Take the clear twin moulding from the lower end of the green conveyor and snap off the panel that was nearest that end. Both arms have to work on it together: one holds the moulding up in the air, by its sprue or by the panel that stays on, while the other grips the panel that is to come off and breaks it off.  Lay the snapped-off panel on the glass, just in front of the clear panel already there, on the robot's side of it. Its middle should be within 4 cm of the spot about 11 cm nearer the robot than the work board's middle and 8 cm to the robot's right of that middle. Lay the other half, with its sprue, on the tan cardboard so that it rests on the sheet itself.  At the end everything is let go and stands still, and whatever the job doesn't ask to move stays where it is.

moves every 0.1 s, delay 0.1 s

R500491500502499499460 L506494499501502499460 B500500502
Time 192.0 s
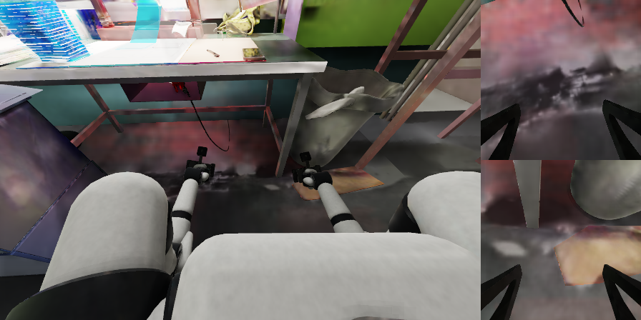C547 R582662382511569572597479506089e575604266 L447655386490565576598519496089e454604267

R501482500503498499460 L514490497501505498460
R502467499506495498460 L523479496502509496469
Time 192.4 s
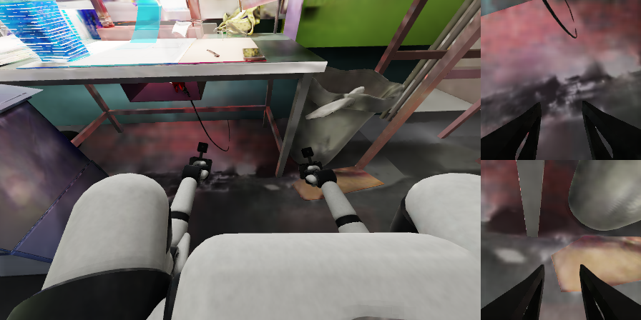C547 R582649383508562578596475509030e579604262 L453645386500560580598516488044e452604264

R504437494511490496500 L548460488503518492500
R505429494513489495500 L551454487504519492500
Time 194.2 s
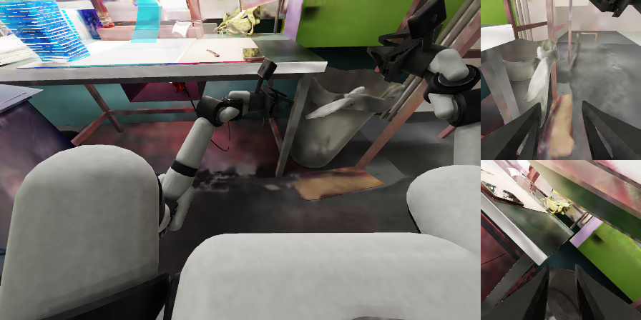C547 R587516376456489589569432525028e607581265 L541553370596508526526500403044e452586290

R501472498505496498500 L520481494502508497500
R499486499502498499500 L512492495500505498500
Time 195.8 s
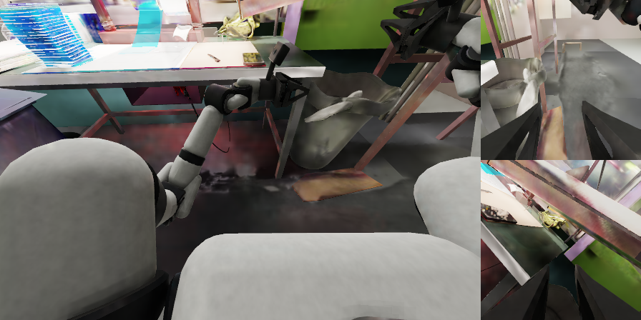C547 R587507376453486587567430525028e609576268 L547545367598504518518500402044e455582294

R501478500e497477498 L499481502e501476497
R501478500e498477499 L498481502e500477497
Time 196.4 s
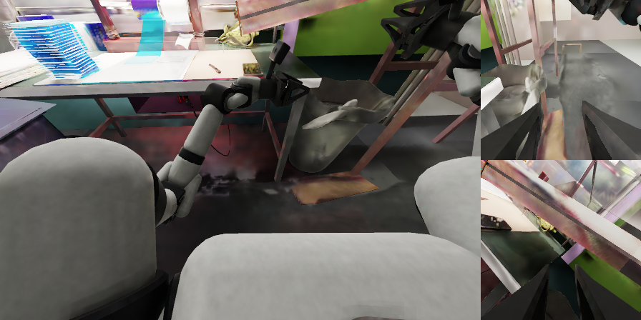C547 R586507376452486587567430526028e609575268 L547545367598504518518500402044e454582294

R502478500e496477498 L499479502e501476496
R501478500e497477498 L498480502e500476497
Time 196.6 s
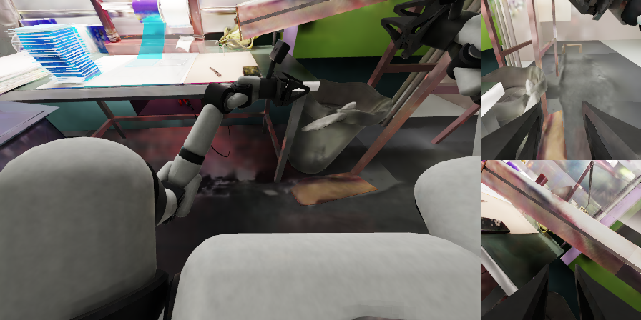C547 R587507376452486587567430525028e609576268 L547545368598504518518501402044e454582294

R502480500e496479498 L498482502e501477496
R502478500e496477498 L498481502e501476495
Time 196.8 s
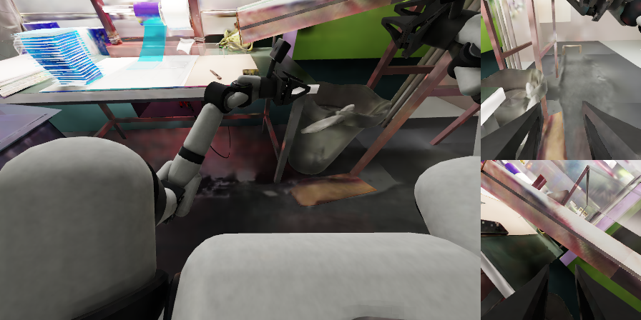C547 R587507376452486587567430525028e609576268 L547544367598504518518501402044e454582295

R501478500e497477498 L498481502e501476496
R501480500e496478497 L498482502e501477495
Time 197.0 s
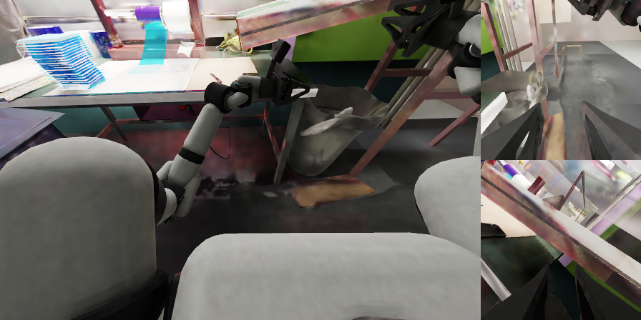C547 R587506376452486587567430525028e609575268 L547544367598503518518501402044e454581295

R502478500e496477497 L498480503e501475495
R501478500e496477498 L498480502e501475496
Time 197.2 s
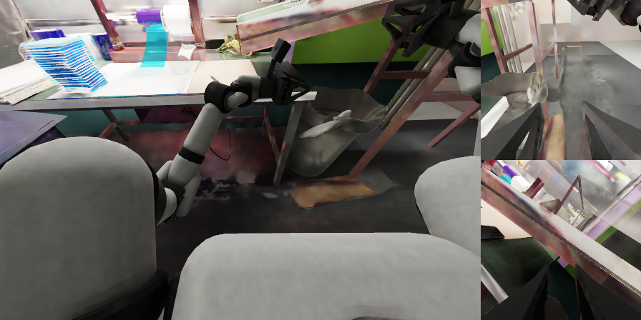C547 R587507376452486587567430526028e609576268 L547544367598504518518501402044e454582295

R501479500e496478497 L498482502e501477495
R502478500e496476497 L497481503e501475494
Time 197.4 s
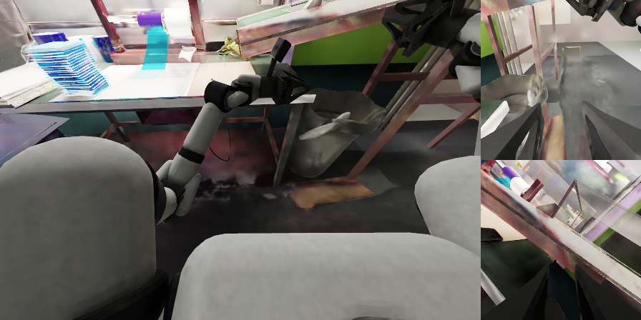C547 R587506376452486587567430526028e609575268 L547544367598504518518501402044e454582295

R501478500e496477497 L497481503e501475495
R501479500e496478498 L498481501e500476496
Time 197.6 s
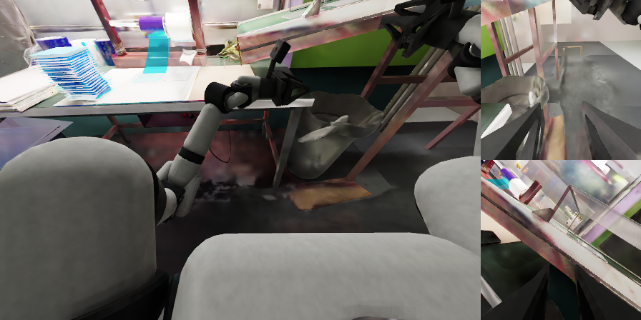C547 R587507376453486587567430526028e609576268 L547545368598504518518501402044e454582295

R501480500e496479498 L498482502e501477495
R501478500e496477498 L498480502e501475495
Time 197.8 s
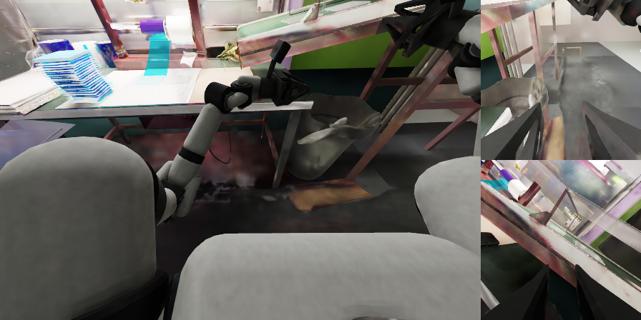C547 R587507376453486587567430525028e609576268 L547545367598504518518501402044e454582294

R501478500e497477498 L498480502e501476496
R501479500e498478498 L499481501e500477497
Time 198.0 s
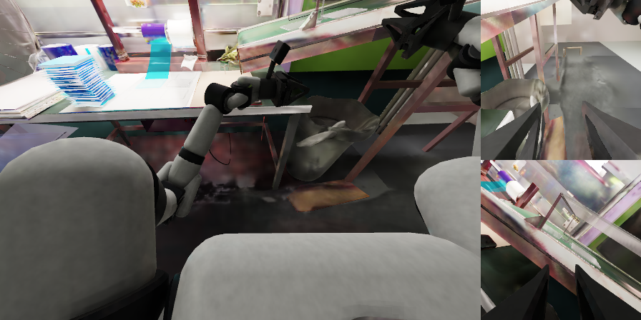C547 R587507376453486587567430525028e609576268 L547545368598504518518500402044e454583294

R500480500e497479498 L499482501e501478496
R500478500e497477498 L498480502e501476496
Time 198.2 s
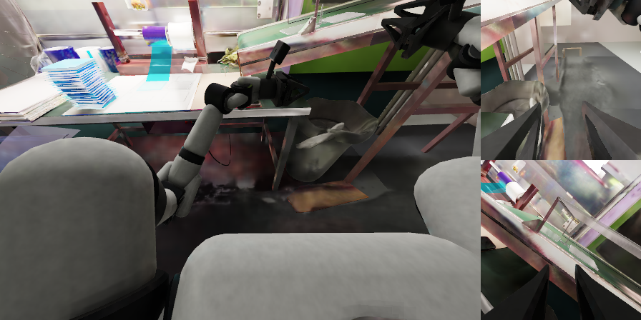C547 R587507376453486587567430525028e609576268 L547545368598504518518500402044e455582294

R500478500e497478498 L498480502e500476497
R500479500e497479498 L498481502e501478496
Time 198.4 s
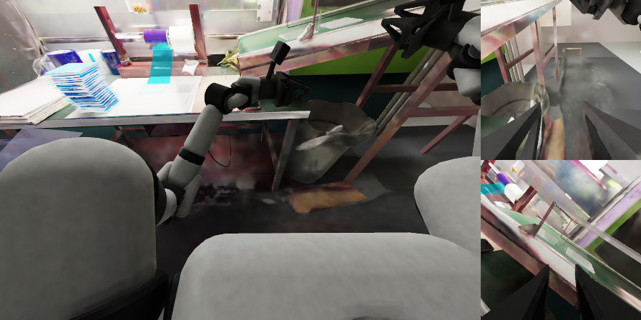C547 R587507376453486587567430525028e609575268 L547545367598504518518500402044e455582294

R501478500e496477498 L498480502e501476496
R501478500e497477498 L498480502e500476496
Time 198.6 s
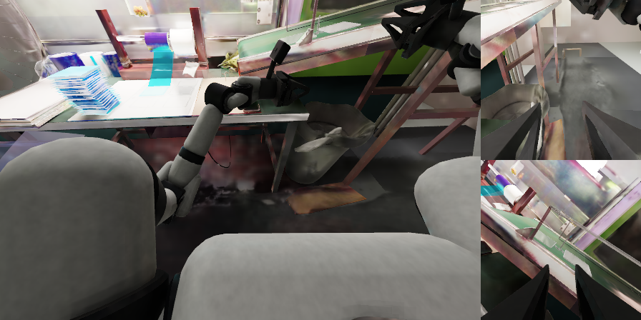C547 R587507376453486587567430525028e609576268 L547545368598504518518500402044e454582294

R501480500e496479498 L498481502e501477496
R501478500e496477498 L498479503e501475496
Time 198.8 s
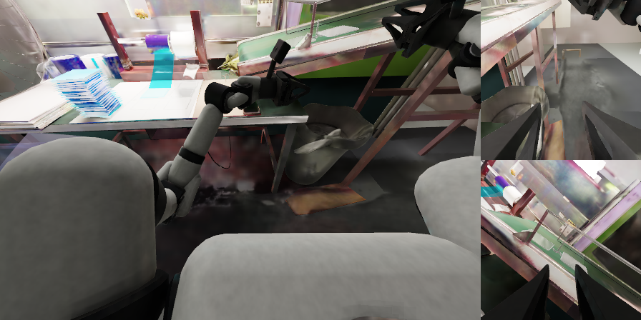C547 R587507376453486587567430525028e609576268 L547545367598504518518500402044e454582295

R501478500e497477498 L498480502e501475496
R501480500e496478497 L498482502e501477495
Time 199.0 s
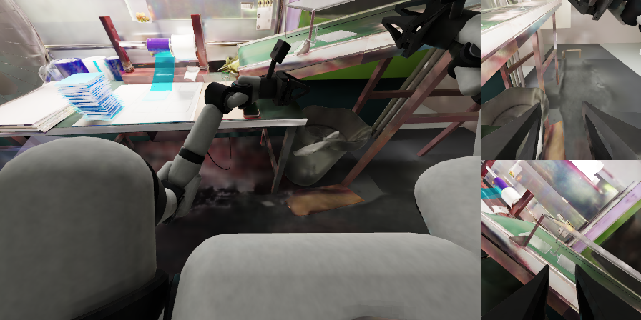C547 R587506376453486587567430525028e609575268 L547544367598504517517501402044e454581295

R501478500e496477497 L497480503e501475495
R501478500e496477498 L498480502e501475495
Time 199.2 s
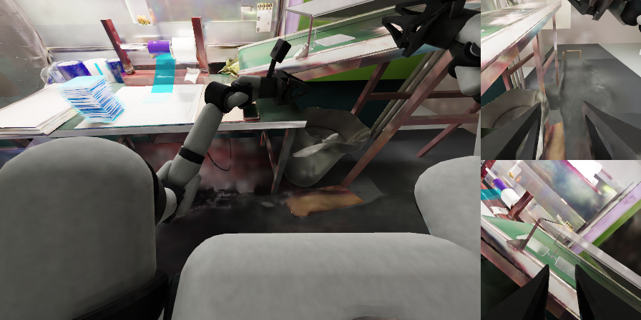C547 R587507376453486587567430525028e609576268 L547545368598504518518501402044e454582295

R501479500e497478498 L498481501e500477496
R500480500e497479498 L498481502e501478496
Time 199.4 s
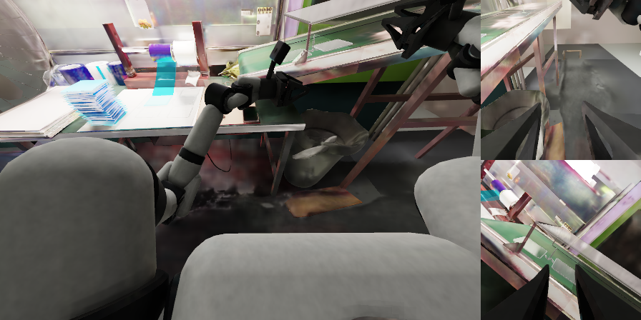C547 R587507376453486587567430525028e609575268 L547545367598504518518500402044e454582294

R500478500e497477498 L498479502e501476496
R500478500e497477498 L498480502e500476496
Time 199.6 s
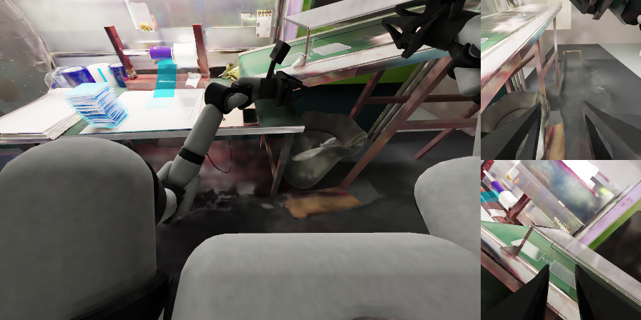C547 R587507376453486587567430525028e609576268 L547545368598504518518500402044e454582294

R500480500e496479498 L498481502e501477496
R501478500e496477497 L498480502e501475495
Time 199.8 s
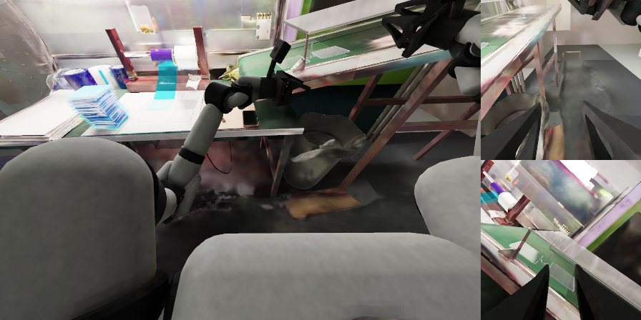C547 R587507376453486587567430525028e609575268 L547545367598504518518501402044e454582294

R501478500e497477498 L498480502e500476496
R501479500e498478498 L498481501e500477497
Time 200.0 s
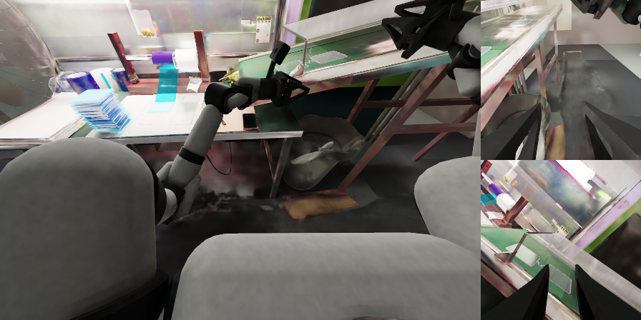C547 R587507376453486587567430525028e609576268 L547546368598504518518500402044e455583294

R500480500e497479498 L498481501e501478496
R500478500e497478498 L498479502e501476496
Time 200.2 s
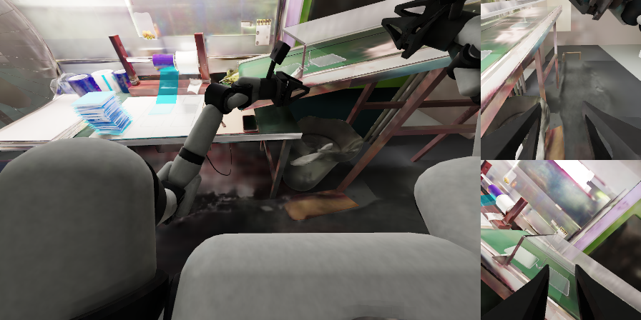C547 R587507376453486587567430525028e609576268 L547545368598504518518500402044e455582294

R501478500e497478498 L498480502e500476497
R500480500e497479498 L498481502e500478496
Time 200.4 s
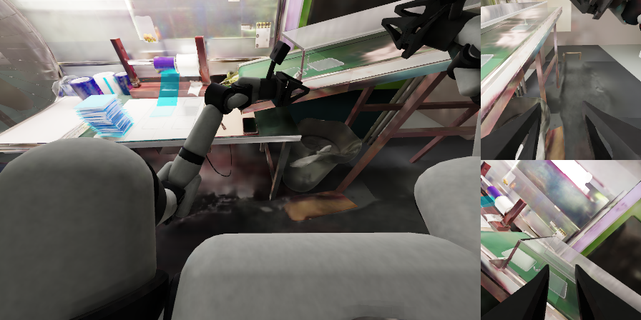C547 R587507376453486587567430525028e609575268 L547545367598504517517500402044e455582294

R501479500e497477497 L498480502e501476496
R501478500e497478498 L498480502e501476496
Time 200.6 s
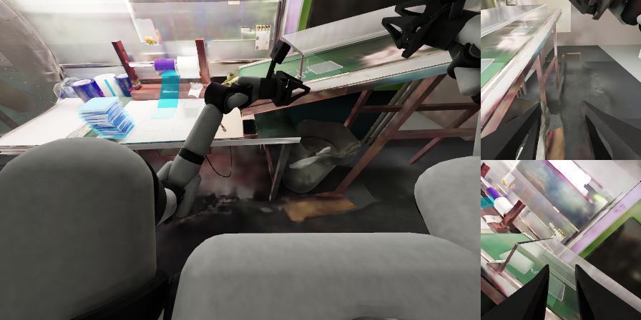C547 R587507376453486587567430525028e609576268 L547545367598504518518500402044e454582294

R500480500e496479498 L498481502e501477496
R501478500e496477498 L498479502e501475495
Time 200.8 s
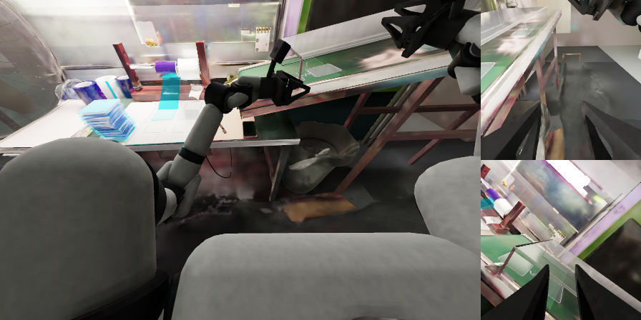C547 R587507376453486587567430525028e609575268 L547545367598504518518500402044e454582294

R501478500e497477498 L498480502e501476496
R501485500e498484498 L498487501e500483497
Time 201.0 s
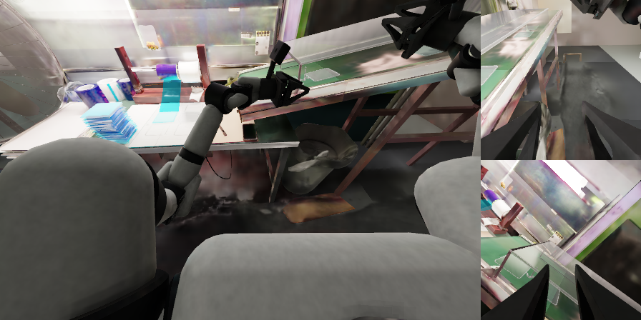C547 R587507376453486587567430525028e609576268 L547546368598504518518500402044e454583294

R500493500e497492498 L498494501e500491496
R501498500e496496498 L498499503e501495496
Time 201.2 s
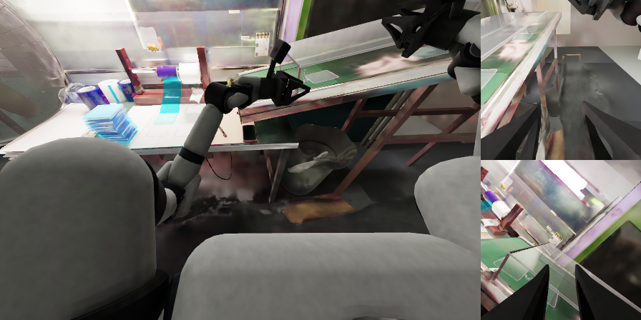C547 R587506376452486587567430525028e609575268 L547544367598504517517500402044e454582295

Re496497497 L498500503e501496495
Re496497497 L498500503e501496495
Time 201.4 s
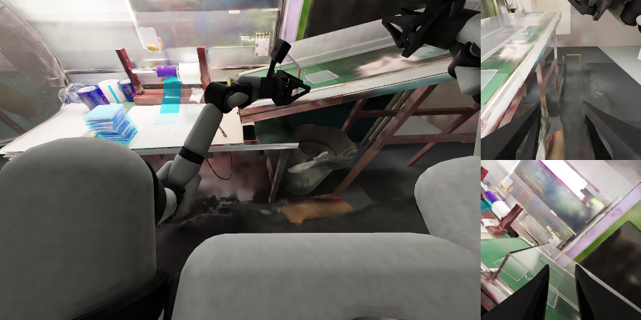C547 R587506376452486587567430525028e609575268 L547544367598504518518500402044e454582295

Re496497498 L497500503e501496495
Re496497498 L498500502e501496495
Re496497498 Le501496495
Re496497498 Le501496495
